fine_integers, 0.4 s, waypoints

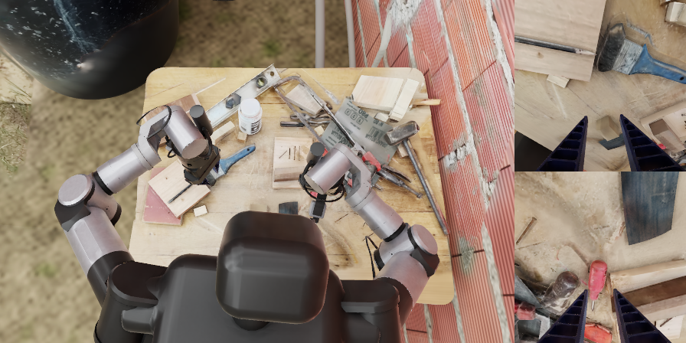R 366 -169 66, 2 -1 -100, 14 99 -1, 32. L 361 146 127, -7 -13 -99, 86 -50 1, 41. Camera 15 -2 1302, 30 1 -95, 7 -100 1
36567,-16942,6628,2161,31161,-129,3178,36066,14587,12747,26533,15209,-1842,4091

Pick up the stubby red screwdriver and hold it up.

35893,-16802,5938,4891,30692,-144,3256,36063,14596,12740,26549,15207,-1836,4158
